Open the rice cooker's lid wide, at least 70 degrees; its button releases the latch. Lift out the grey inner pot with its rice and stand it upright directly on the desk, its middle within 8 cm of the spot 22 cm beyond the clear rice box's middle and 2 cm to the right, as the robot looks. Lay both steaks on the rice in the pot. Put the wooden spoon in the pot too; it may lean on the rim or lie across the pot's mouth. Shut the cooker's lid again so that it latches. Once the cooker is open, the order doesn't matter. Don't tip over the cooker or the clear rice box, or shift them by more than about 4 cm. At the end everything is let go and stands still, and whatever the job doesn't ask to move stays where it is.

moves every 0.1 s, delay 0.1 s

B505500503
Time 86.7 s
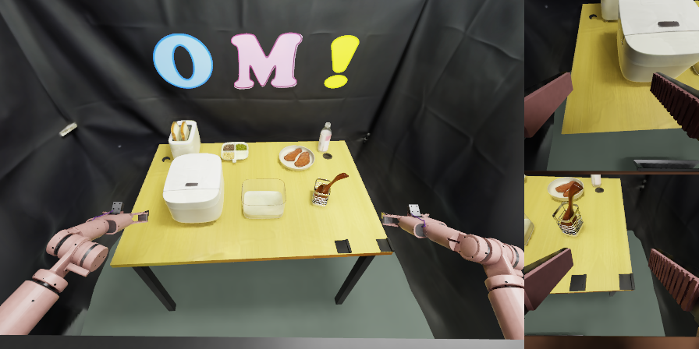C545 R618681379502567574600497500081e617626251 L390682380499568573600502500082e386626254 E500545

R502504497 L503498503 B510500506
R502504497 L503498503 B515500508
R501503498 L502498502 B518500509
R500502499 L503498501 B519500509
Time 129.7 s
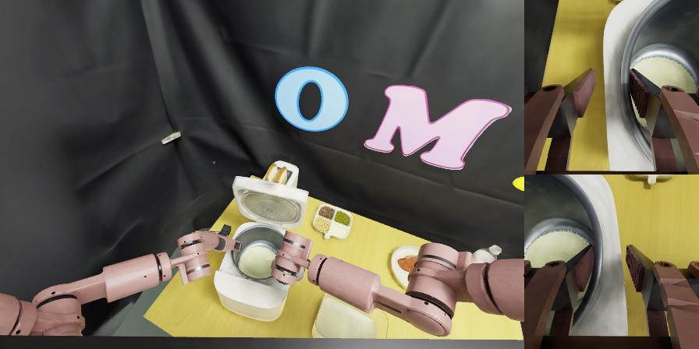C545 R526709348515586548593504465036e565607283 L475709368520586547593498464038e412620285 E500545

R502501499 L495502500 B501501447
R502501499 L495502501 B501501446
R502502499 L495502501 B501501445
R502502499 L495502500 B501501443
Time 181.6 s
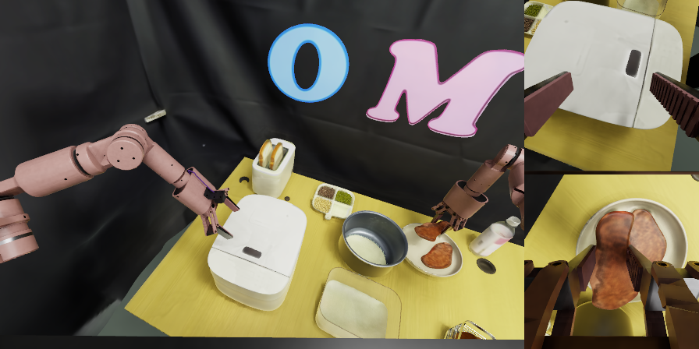C545 R653688369500600501533501406034e625593310 L481647344557582492487500401081e379589318 E500545

R500488500
R500488500
R500488500
R500488500
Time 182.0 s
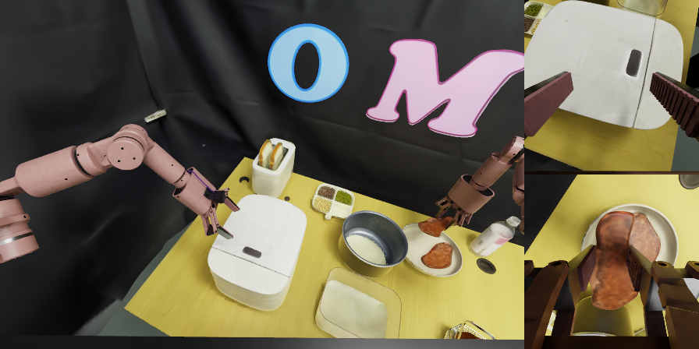C545 R653682369501600501533501406034e625594310 L481647344557582492487499401081e379589318 E500545

R500488500
R501488500
R501487500
R500487500
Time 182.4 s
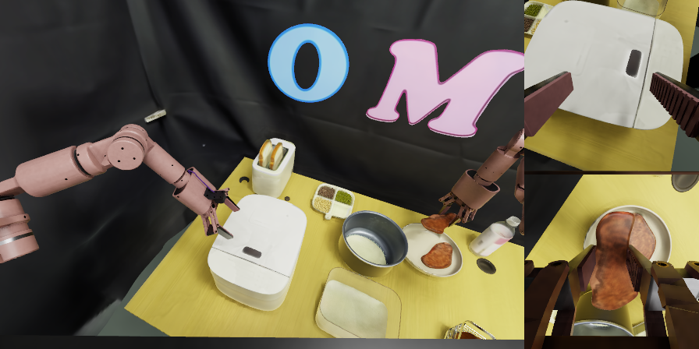C545 R653676369501600501533501406034e625594309 L482647344557582492487499401081e379589318 E500545

R500494501
hold
hold
hold
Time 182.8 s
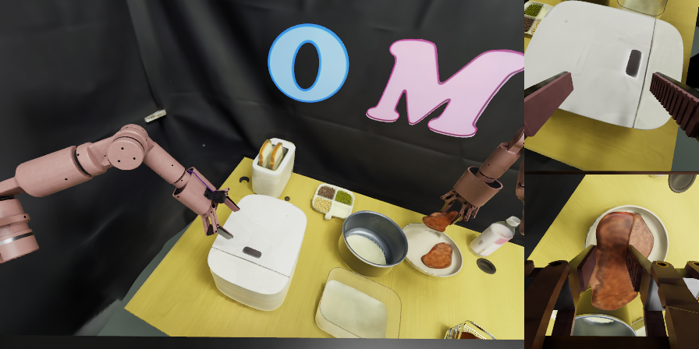C545 R653674368500600501533501406034e625594309 L482647344557582492487499401081e379589318 E500545

hold
R499500501e500503498
R496498504502502498490e499508495
R489496508505504496490e496515489
R477497511506504495490e495520485
R462499510506503497490e495520483
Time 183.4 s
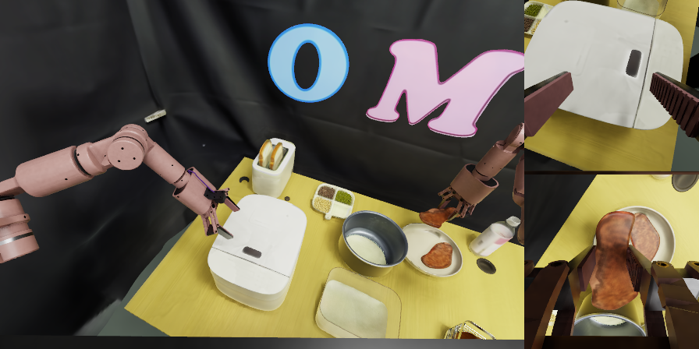C545 R649672372505600506529505404034e624598306 L482647344557582492487499401081e379589318 E500545

R446499505507501499490e495522480
R432502496506499501490e495523477
R425505486504496504490e495520477
R422506476503495506490e496519477
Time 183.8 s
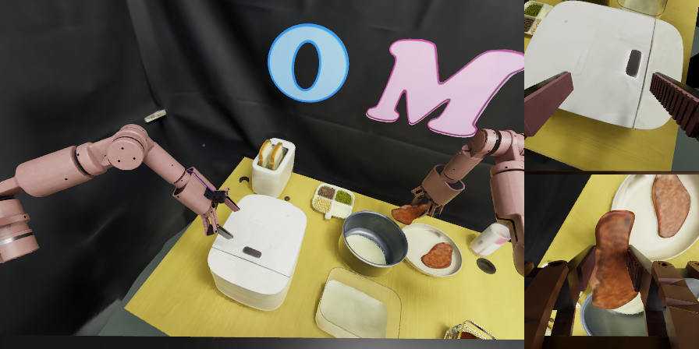C545 R624671373505599516527514405034e622607298 L482647344557582492487499401081e379589318 E500545

R428506470501495507490e497515479
R443505471499495506490e498511485
R467503481499497503490e499506492
R487502492e500503496
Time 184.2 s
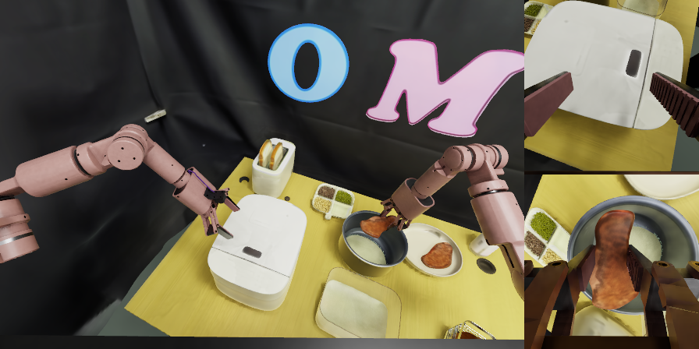C545 R597673362495598517531518407035e620612291 L482647344557582492487499401081e379589318 E500545

R498502498
hold
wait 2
R499506501
R499511503
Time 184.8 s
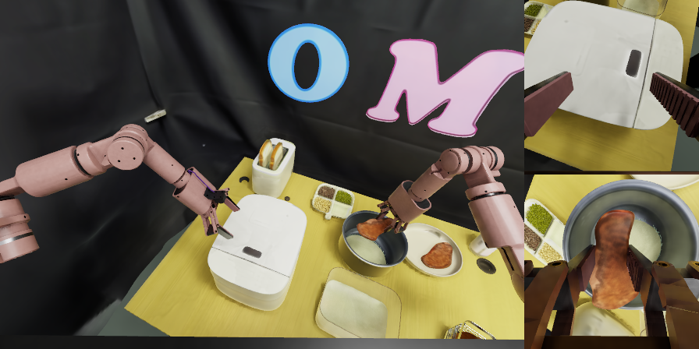C545 R595674361494598517532518407035e620613290 L482647344557582492487499401081e379589318 E500545

R499513503
R499514502
R499514502
R499514501
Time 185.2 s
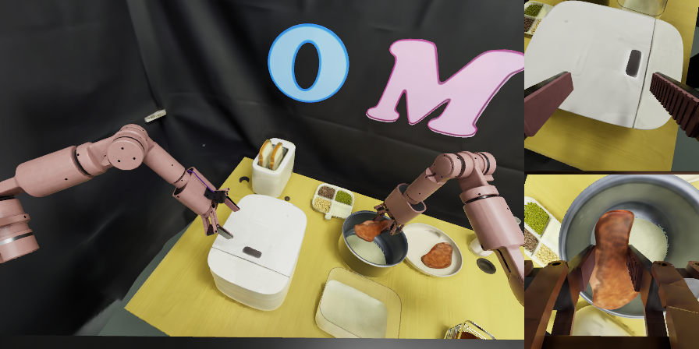C545 R595679363494598517532518407035e619613289 L482647344557582492487499401081e379589318 E500545

R499513501
R499513501
R499514501
R499514501
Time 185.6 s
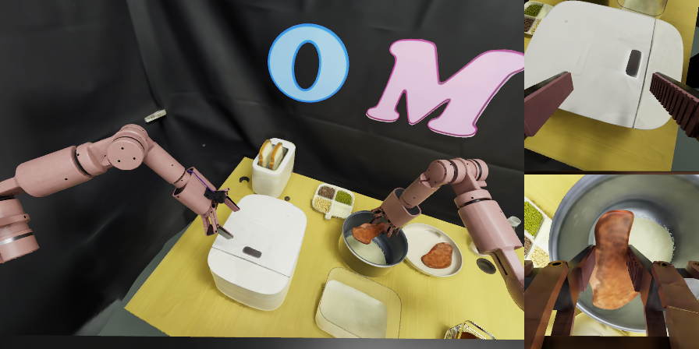C545 R594684364494598517531518407034e618614289 L482647344557582492487499401081e379589318 E500545

R499514502
R499514502
R499513501
R499513501
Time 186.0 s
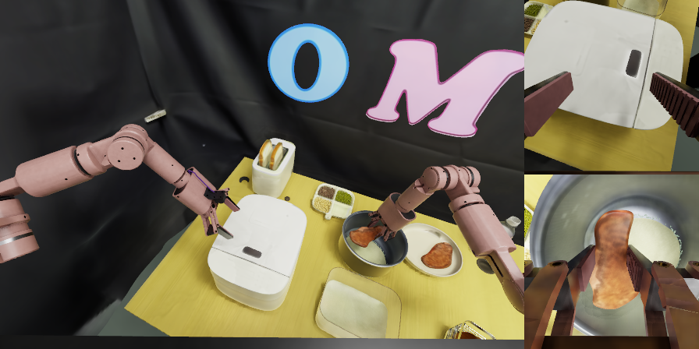C545 R594690364494598517531518407034e616615288 L482647344557582492487499401081e379589318 E500545

R499514501
R498514502
R499513502
R499512501
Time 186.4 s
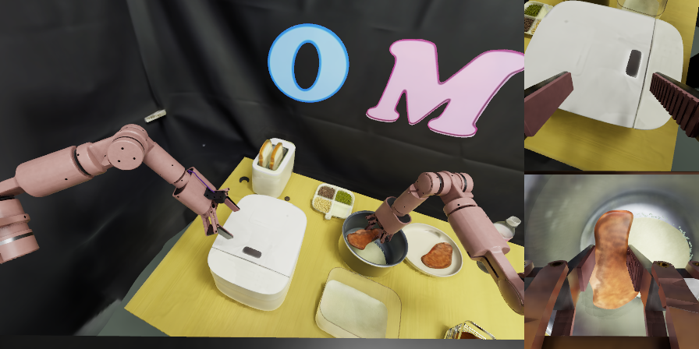C545 R594696365494598517531518407034e615615288 L482647344557582492487500401081e379589318 E500545

R499511501
R499510501
R499509501
R499509501
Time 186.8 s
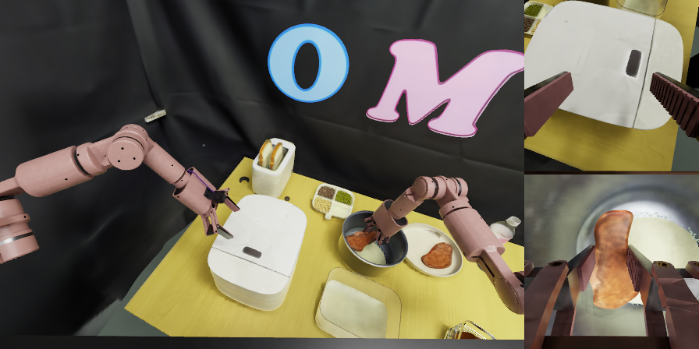C545 R594700366494598517531518407034e613615289 L482647344557582492487500401081e379589318 E500545

R499505500500500500514
R500501500500500500512
R500501500500500500510
hold
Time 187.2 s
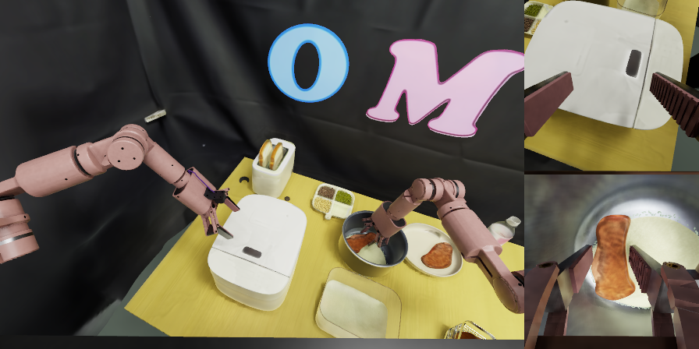C545 R594702366494598517531518407044e613615289 L482647344557582492487500401081e379589318 E500545

hold
hold
hold
R501495499
R501490498
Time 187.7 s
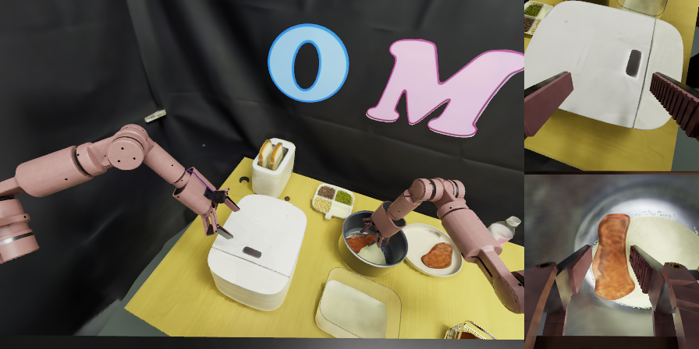C545 R593701366494598517532518407044e613615289 L482647344557582492487500401081e379589318 E500545

R500489498
R501488498
R501488499
R501488499
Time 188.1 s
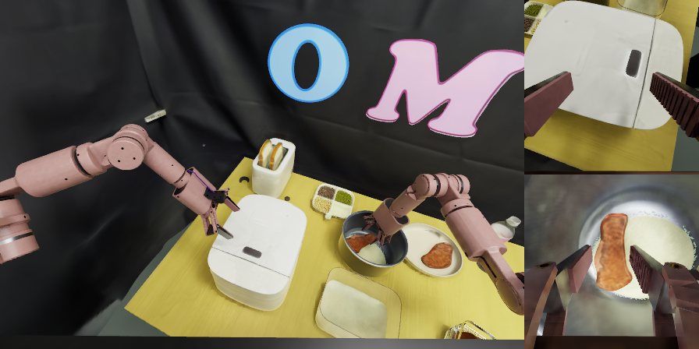C545 R593696365494598517532518407044e614615288 L482647344557582492487500401081e379589318 E500545

R501488498
R501488498
R501488498
R501488498
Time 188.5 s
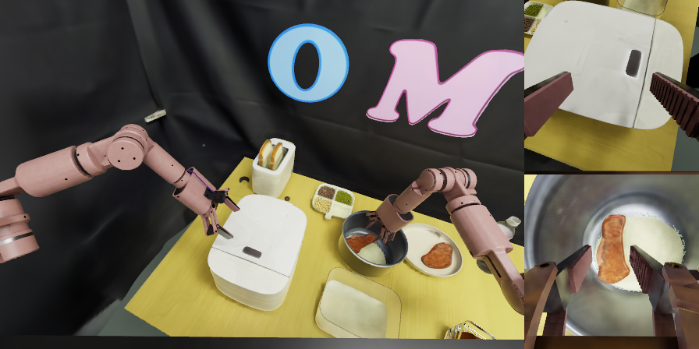C545 R594691364494598517532518407045e616615288 L482647344557582492487500401081e379589318 E500545

R501488498
R501488499
R501488499
R501488498
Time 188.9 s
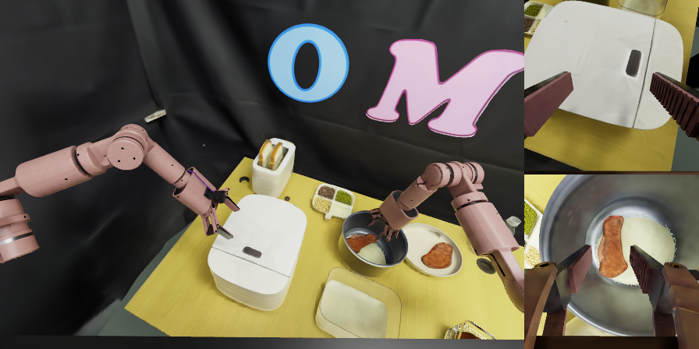C545 R594686363494598517532518407045e617614288 L482647344557582492487500401081e379589318 E500545

R501488498
R501488499
R500488499500500500506
R500488499500500500506
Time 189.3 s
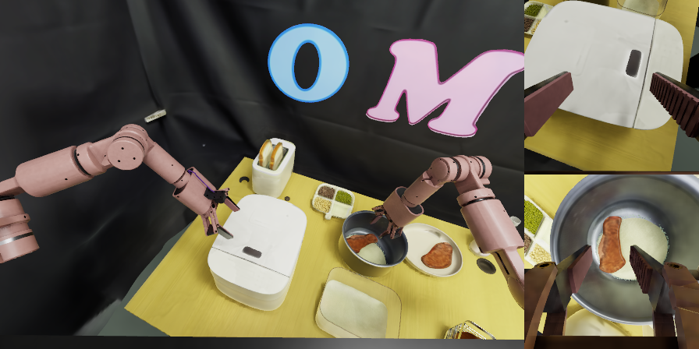C545 R595680362494598516532517407045e619614289 L482647344557582492487500401081e379589318 E500545

R500488500500500500514
R500488500500500500511
R500488500500500500518
R500487501501500500512
